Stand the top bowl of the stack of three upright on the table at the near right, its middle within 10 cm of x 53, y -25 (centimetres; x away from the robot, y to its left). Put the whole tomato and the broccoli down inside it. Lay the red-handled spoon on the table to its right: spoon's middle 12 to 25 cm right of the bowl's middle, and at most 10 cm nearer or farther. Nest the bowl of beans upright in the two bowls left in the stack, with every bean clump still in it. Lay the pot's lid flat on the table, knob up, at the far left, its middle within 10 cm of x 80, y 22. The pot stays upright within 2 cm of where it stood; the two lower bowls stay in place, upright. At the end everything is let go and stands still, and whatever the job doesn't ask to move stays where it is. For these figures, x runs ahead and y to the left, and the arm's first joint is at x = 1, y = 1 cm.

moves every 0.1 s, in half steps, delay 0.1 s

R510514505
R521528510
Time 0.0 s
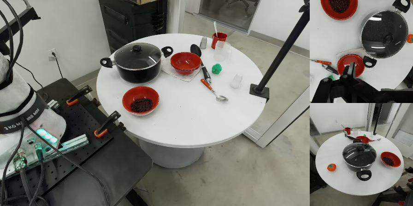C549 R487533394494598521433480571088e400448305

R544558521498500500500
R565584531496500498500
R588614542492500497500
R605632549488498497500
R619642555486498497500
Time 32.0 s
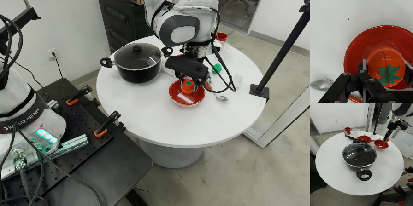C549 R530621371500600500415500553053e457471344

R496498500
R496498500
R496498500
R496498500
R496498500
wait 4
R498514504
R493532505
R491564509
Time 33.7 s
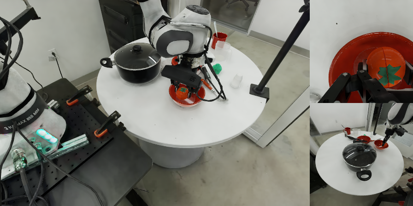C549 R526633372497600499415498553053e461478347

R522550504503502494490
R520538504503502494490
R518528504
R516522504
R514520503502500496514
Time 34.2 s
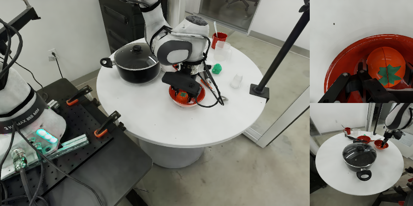C549 R527639373498600499415498553053e465483348

R512520503500500496513
R512520503500500496513
R510518501500500496508
R506494501
R504468500
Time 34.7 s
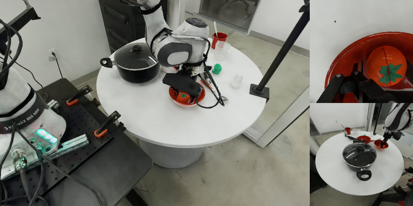C549 R528641373499600500415499553066e465484349

R504432502
R504402504502500498500
R524392525506496497509
R538394542513494495509
R567414569521488492507
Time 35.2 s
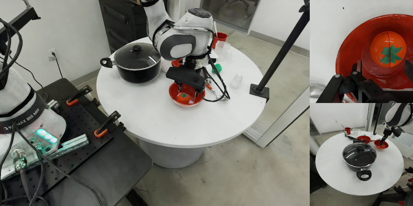C549 R533632377503600503415501553071e464481347

R593436594527484489500
R613458609532480487500
R626474618534480485500
R634490623536480486500
R639500627536480486500
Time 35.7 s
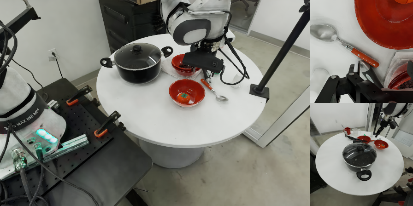C549 R549620393511597520411501546075e466481342

R628508618534482487500
R617512609529484489500
R589520588523486492500
R565522571517488496500
R537518550510490499500
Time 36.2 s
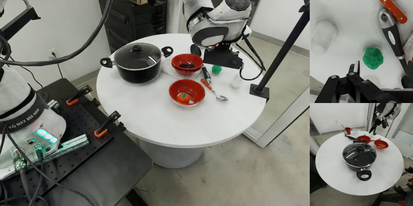C549 R572620413517590541407501538075e478498339

R519510532504492500500
R506502521502494502500
R498498516500494502500
R495496513500494502500
R491496511500494502500
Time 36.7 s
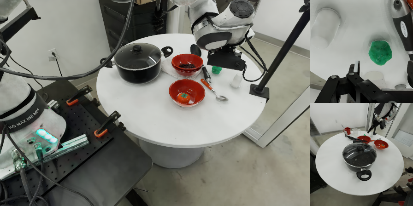C549 R577622416518588544407501537075e480505339

R493498509
R493500505
R496500502
hold
hold
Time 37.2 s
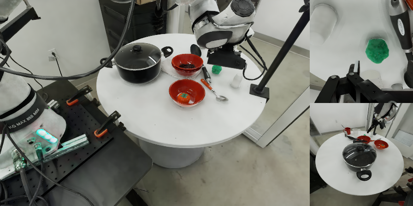C549 R576622418516588545406500534075e480506340

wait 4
R503516506498500500500
R508530517
R515562534496500502500
R523586547
R527592549
R529590545
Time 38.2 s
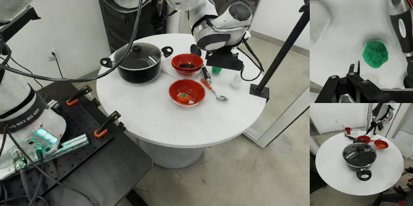C549 R575628422514589544405499532075e481512343

R529572533
R530554521498506500500
R529536511498506500500
R525524507496506500500
R522514502496506498500
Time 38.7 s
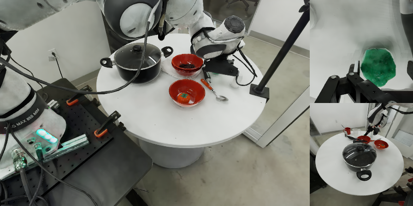C549 R577640428514589544405499532075e480526349

R516510500496506500500
R512508497496504500460
R511508493496504500460
R509508491496504500460
R509508491496504500460
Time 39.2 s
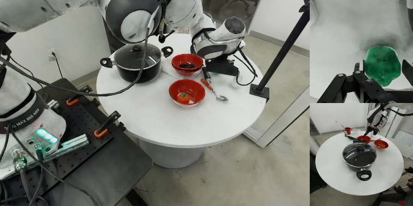C549 R579640429514588544405499532057e480529349

R507508493496504500460
R505508494498504500460
R498490486498502500460
R490472477
R473434451496500502490
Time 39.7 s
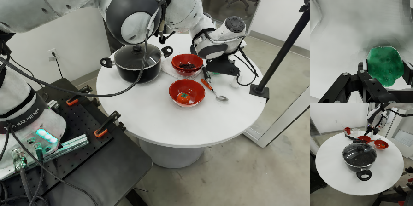C549 R580640429515589543406500534052e480528349

R457396427492498503490
R423376395483494506490
R389368370473490509490
R353388350462488514490
R326410339456486517490
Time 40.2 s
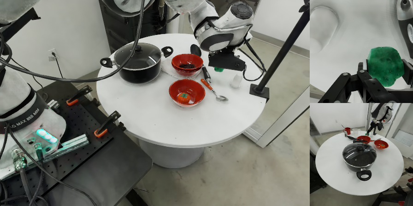C549 R577628417514592537405501533052e479511345

R310436337454486517490
R306452341452488517490
R318468360458488514490
R332478380463490512490
R365490409473492509490
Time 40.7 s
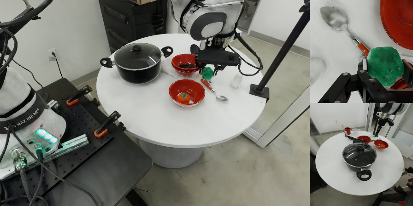C549 R555621394504599513403501526052e470486343

R393500432481494506490
R424498458489496505490
R448492474496496504490
R463486486
R471482493
